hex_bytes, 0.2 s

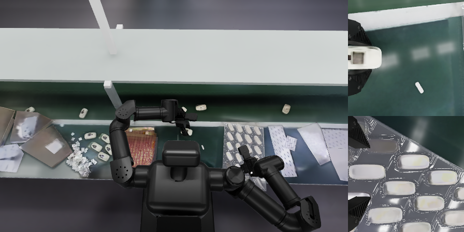R 415 1321 294, -6 98 17, 94 0 33, 85. L 82 1317 552, 30 95 -8, -23 -1 -97, 44. Camera 1363, -1 89 45, 100 1 0

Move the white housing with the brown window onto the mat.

80080080080080080035880080280E8067FD7F3FFF
